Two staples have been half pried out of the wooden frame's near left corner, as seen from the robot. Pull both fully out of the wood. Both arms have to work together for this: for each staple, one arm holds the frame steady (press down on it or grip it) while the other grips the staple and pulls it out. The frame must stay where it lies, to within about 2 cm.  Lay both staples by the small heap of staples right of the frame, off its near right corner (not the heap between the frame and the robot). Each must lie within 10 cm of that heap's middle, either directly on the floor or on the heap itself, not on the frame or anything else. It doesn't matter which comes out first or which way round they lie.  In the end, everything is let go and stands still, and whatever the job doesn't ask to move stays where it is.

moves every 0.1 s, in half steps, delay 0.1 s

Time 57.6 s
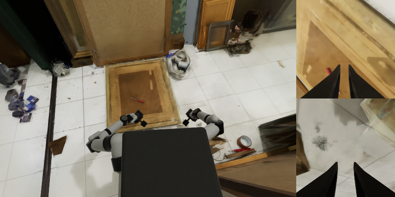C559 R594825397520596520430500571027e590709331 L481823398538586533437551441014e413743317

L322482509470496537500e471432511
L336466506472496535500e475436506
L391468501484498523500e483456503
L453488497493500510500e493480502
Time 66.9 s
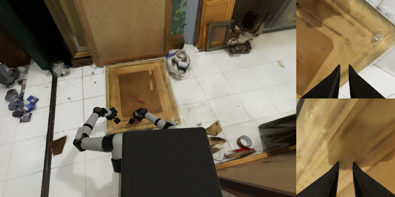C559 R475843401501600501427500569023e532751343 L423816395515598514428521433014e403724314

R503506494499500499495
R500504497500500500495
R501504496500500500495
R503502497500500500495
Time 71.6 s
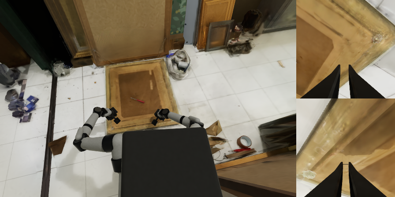C559 R532838402511598514422500562010e574734340 L423816395515598514428521433014e403724314

R784468467508508489500e589402450
R754452452507510490500e572408445
R707446446506512494500e557420446
R652450451504510498500e539438454
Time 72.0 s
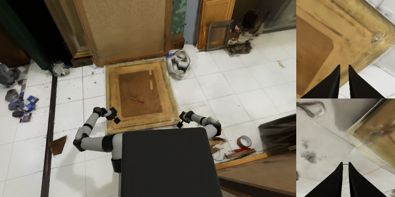C559 R586832394519596519425502566010e590716331 L423816395515598514428521433014e403724314

R586468468501506501500e522462471
R528488485e508486489
R497500494
R491504495
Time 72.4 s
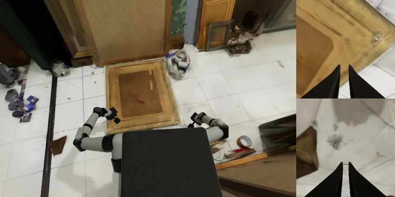C559 R603826390521596520429501570010e595708326 L423816395515598514428521433014e403724314

R491502495
R491502495
R491504495
R493502496
R494502497
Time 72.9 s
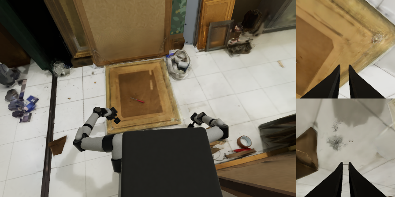C559 R603826389521596520428501570010e595708326 L423816395515598514428521433014e403724314

R496502499
hold
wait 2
R500512500
R500524500
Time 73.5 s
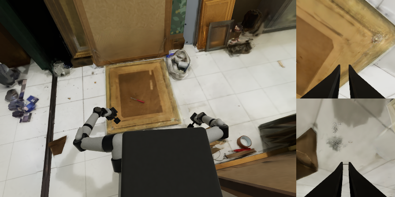C559 R602826389520596520428501569010e595709326 L423816395515598514428521433014e403724314

R500532500
R501534501
R503528503
R503528503
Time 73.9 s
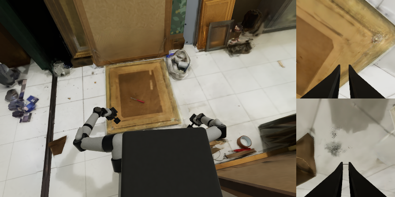C559 R602832389519596519428501569010e594713327 L423816395515598514428521433014e403724314

R504530504
R506532503
R501532501
R501528501
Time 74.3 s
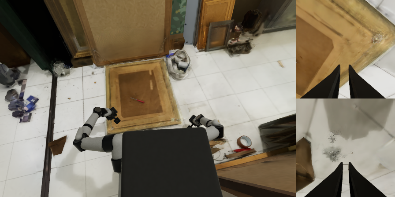C559 R602837389519596519428501569010e592717329 L423816395515598514428521433014e403724314

R503528503
R504528504
R504532501
R500534500
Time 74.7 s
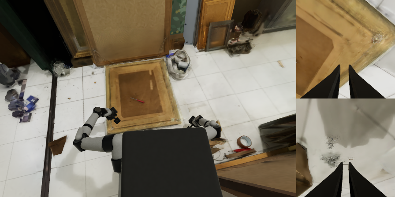C559 R602842389520596520428501569010e590722330 L423816395515598514428521433014e403724314

R501530499
R499524499
R503520500
R501516501
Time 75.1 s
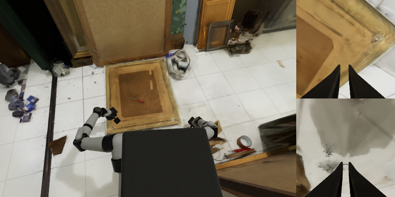C559 R602847389520596520428501569010e588727331 L423816395515598514428521433014e403724314

R501512499
R501508499
R504506501
R504504501501500499518
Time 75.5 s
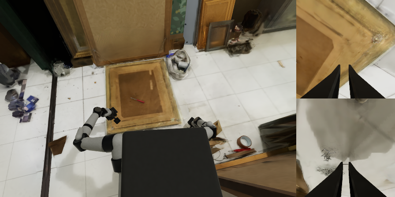C559 R602849389520596520428501569010e587728332 L423816395515598514428521433014e403724314

R503502500501500499518
R503502500501500499511
hold
hold
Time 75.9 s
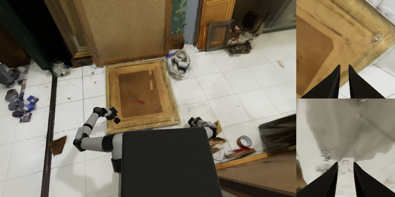C559 R602849389519596520428500569027e587729332 L423816395515598514428521433014e403724314

hold
R503488500
R503476500
R500468500
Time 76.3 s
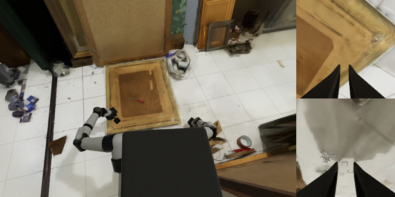C559 R600849389519596520427500568027e588728332 L423816395515598514428521433014e403724314

R514468505
R513470507
R506470500
R504466501
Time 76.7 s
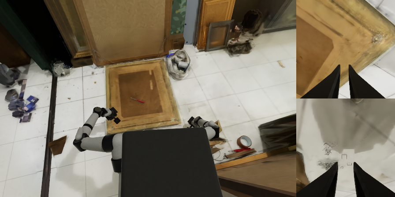C559 R600844389519596520427500568027e590724330 L423816395515598514428521433014e403724314

R507470504
R509472503
R506470500
R506466500
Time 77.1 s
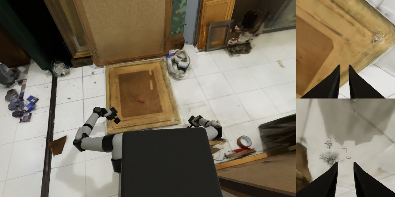C559 R600840389519596520427500568027e592719329 L423816395515598514428521433014e403724314

R509470503
R509484503
R506494500
R504498498
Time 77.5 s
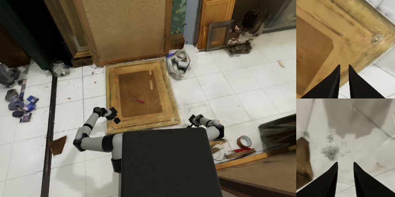C559 R601836389519596521427499568027e593716328 L423816395515598514428521433014e403724314

R504498498
R504498498
R504498498
R504498498
R503496500
hold
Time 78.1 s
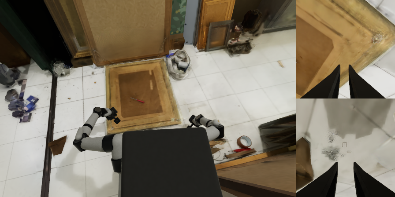C559 R601836389519596520427500569027e593716328 L423816395515598514428521433014e403724314

hold
hold
hold
hold
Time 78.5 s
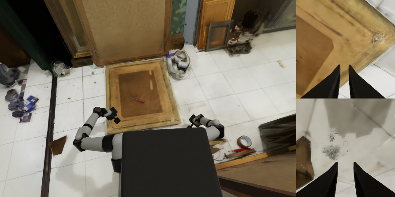C559 R601835389519596520427500569027e593716328 L423816395515598514428521433014e403724314

hold
hold
hold
hold
